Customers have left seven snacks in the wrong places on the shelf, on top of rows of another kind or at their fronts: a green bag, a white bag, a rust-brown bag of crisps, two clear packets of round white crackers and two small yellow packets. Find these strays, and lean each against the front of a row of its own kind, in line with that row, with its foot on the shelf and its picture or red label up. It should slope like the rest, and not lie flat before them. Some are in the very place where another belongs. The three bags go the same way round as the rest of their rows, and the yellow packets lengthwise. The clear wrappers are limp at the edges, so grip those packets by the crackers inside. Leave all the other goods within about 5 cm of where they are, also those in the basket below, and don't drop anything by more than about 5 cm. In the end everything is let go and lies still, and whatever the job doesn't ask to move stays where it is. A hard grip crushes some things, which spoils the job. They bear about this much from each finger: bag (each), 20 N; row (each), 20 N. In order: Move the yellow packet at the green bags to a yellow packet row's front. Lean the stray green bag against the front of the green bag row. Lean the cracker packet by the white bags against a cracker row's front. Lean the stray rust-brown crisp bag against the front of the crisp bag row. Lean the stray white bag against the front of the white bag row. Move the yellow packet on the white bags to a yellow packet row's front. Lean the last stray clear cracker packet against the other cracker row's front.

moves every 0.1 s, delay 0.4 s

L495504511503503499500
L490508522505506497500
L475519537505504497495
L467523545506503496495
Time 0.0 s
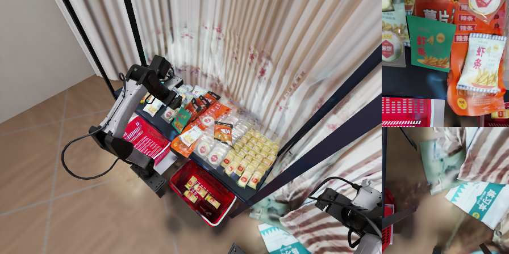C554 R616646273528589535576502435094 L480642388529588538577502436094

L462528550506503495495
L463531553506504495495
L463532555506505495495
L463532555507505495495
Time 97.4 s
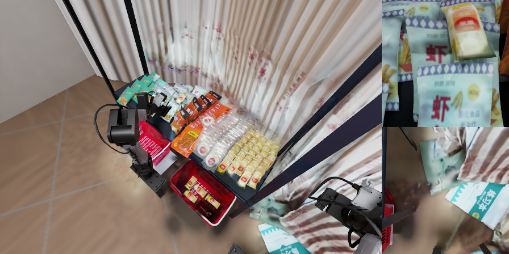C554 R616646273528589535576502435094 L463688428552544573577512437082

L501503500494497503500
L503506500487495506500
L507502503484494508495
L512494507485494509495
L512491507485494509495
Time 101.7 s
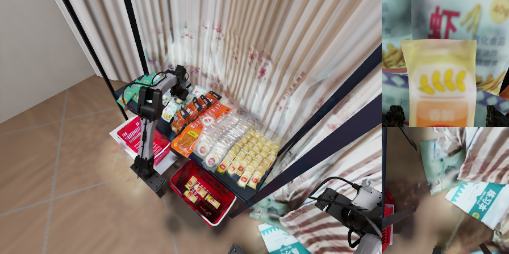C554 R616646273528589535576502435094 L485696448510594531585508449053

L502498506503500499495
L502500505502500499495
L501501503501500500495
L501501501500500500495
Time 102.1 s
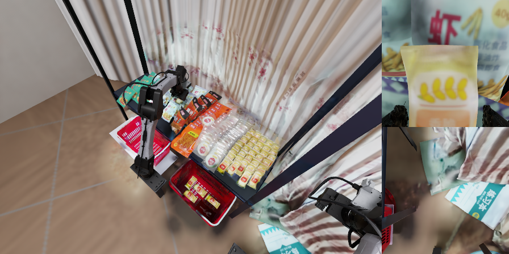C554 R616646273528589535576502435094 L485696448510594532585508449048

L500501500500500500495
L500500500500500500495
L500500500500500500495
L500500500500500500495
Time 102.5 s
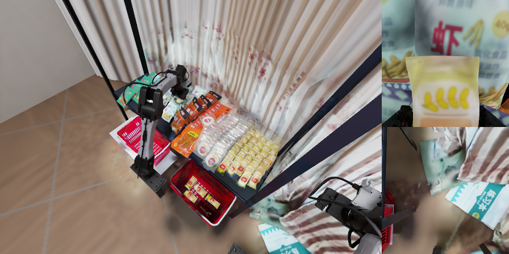C554 R616646273528589535576502435094 L486696450511594534585509449041

L500500500500500500495
hold
hold
hold
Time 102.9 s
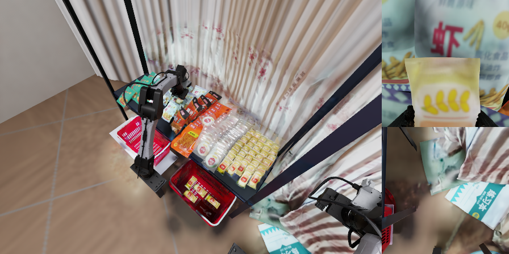C554 R616646273528589535576502435094 L486696450511594534585509449034

hold
L500487500503500499500
L500474500505500498500
L499462500508500497500
L499451501510500496500
L499452501510500496500
L499457500509500497500
L499467500507500498500
L499474499505500498500
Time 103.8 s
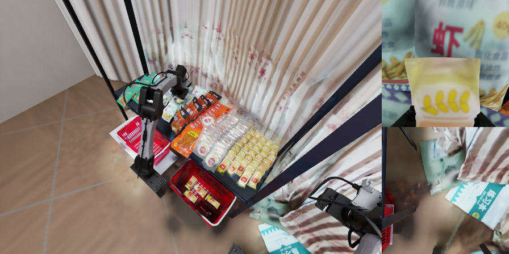C554 R616646273528589535576502435094 L486696450511593534585509449032

L499476499505500498500
L499475499505500498500
L499477499505500498500
L499483499503500499500
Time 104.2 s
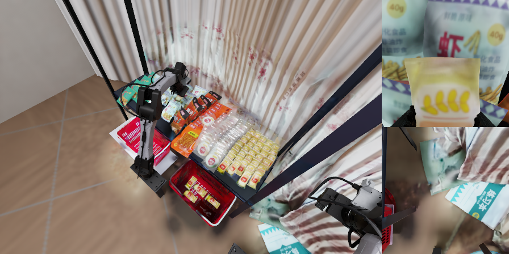C554 R616646273528589535576502435094 L486690450512592538586510449032

L499494499
L499503500
L499506499
L499506499
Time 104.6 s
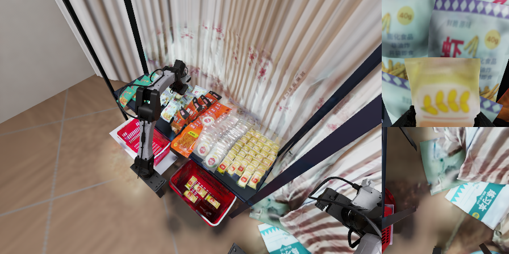C554 R616646273528589535576502435094 L486684450513590542586511450032

L499506499
L499506499
L499506499
L499505499
L500505499
L500505500
L500504500
L500504501
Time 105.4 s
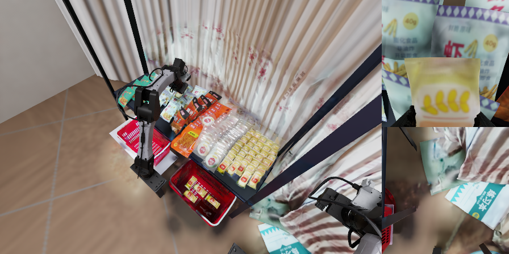C554 R616646273528589535576502435094 L486682450514589543586511450032

L507493492502500498500
L514483484504499495500
L526469467507500491500
L536450454512501488500
L543445444516502485500
L545452439518502483500
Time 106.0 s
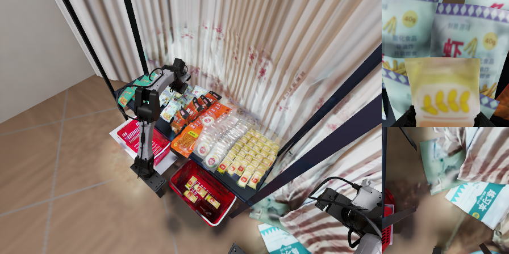C554 R616646273528589535576502435094 L486683449514590542586511450032

L541472436516501484500
L540486438514500484500
L540490440514499484500
L540489442514498483500
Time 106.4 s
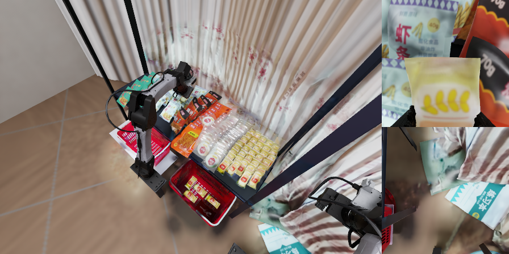C554 R616646273528589535576502435094 L497675432522586546584507447032

L541487443515497482500
L541488443515497481500
L541491443514496481500
L540492443513496481500
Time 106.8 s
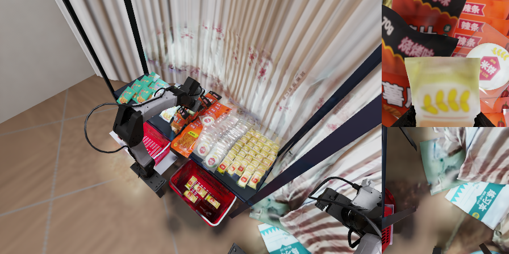C554 R616646273528589535576502435094 L510674407533579551581503442032

L539492444512495480500
L538491444511495479500
L539492444511495479500
L541496443510496480500
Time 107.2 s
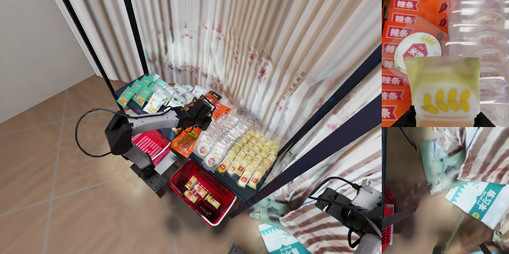C554 R616646273528589535576502435094 L525677383545570556577501436032

L541504442508497481500
L540506440507498481500
L536504446505499479500
L534502452504499478500
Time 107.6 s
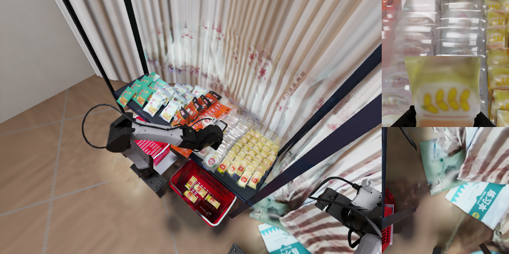C554 R616646273528589535576502435094 L540677360557558559573497432032

L528497465502499478500
L523496474501499478500
L518498480501499480500
L514505483501499483500
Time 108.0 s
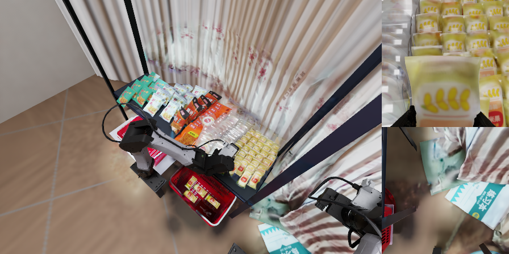C554 R616646273528589535576502435094 L553684337566548558568496426032

L510519489502499490500
L507528495504499496500
L506530504504497500500
L505529509504496502500
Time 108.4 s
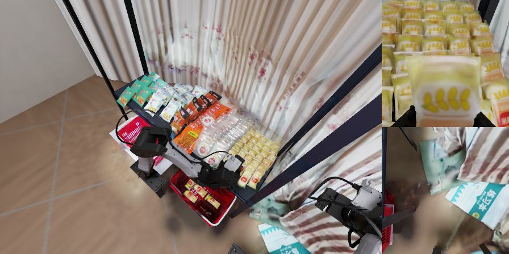C554 R616646273528589535576502435094 L561687327574536556564486425032

L506522511504496502500
L508515511503496500500
L507510513503496499500
L506508513503496499500
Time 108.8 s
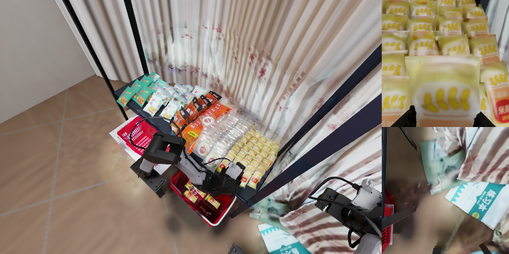C554 R616646273528589535576502435094 L564698324574535557564487424032

L503503510503497499500
L502498507502497498500
L500499506502498499500
L500499506502498499500
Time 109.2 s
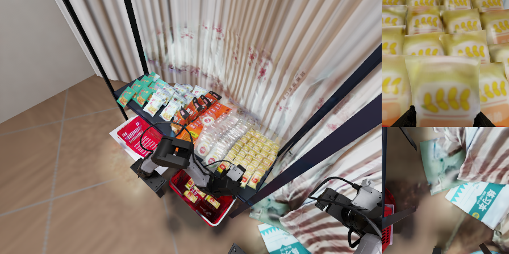C554 R616646273528589535576502435094 L566706326572537559566492425032

L500499506502498499508
L500499506502498499508
L500499506502498499505
L500498504
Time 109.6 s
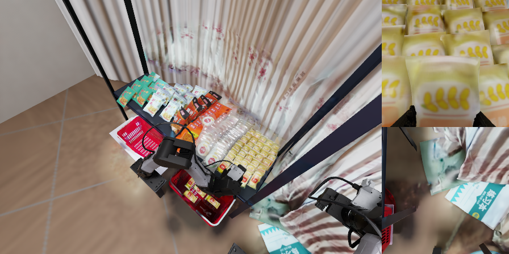C554 R616646273528589535576502435094 L566707326571537560566492426032

L499498502
L499499502
L494485497499501497500
L490472493498502494500
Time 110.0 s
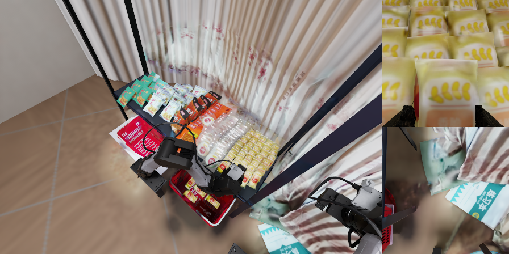C554 R616646273528589535576502435094 L567707327571536561567493426039

L485459490497504492500
L483446488496504489500
L489455488497504490500
L493472489498503494500
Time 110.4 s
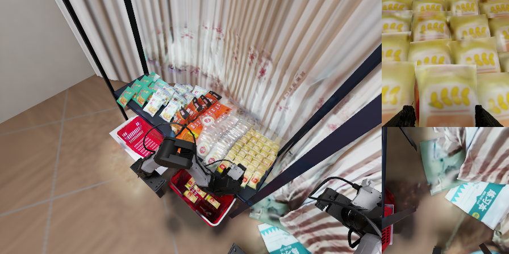C554 R616646273528589535576502435094 L566706328571535562568493427039

L494491492
L494497494
L494497494
L494497494
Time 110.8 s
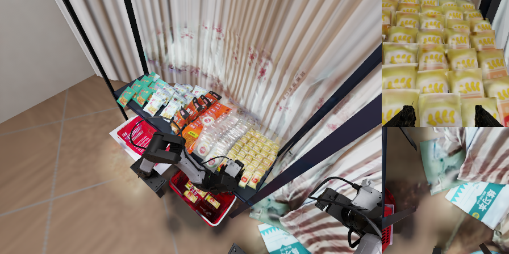C554 R616646273528589535576502435094 L563694327574530560566485426039

L495496495
L497495497
L498496498
hold
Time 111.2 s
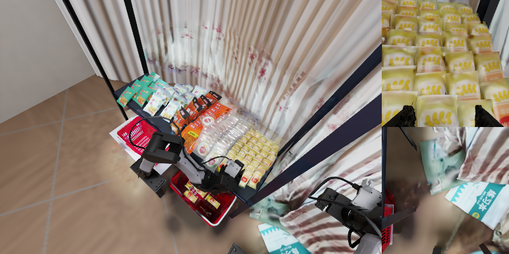C554 R616646273528589535576502435094 L563693326575529560565484426039

L499503499
L500503500
hold
hold
